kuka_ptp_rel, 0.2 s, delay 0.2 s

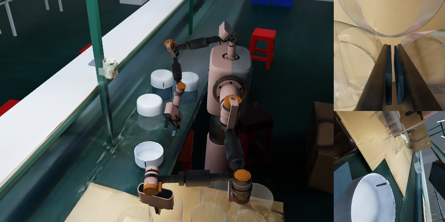R joints -19 83 -24 -101 -37 16 45, 303 123 193, 4 96 -28, 49 22 84, 78. L joints -4 -7 9 -92 81 -88 -74, 277 697 196, -3 -18 -98, -98 18 0, 3. Camera 108 1615 1360, 12 -82 -56, -99 -14 0

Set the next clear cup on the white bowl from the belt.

R: PTP_REL {A1 -9.13, A2 3.18, A3 4.89, A4 3.50, A5 9.41, A6 1.73, A7 -0.92}
L: GRIP(2.0)
